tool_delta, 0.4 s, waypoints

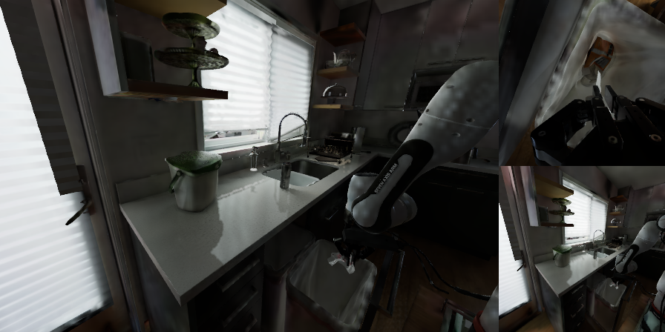R 388 530 534, 2 100 -4, -96 3 28, 10. Camera 441, 1 29 96, 100 -2 0

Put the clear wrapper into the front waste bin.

R482512495497496500490
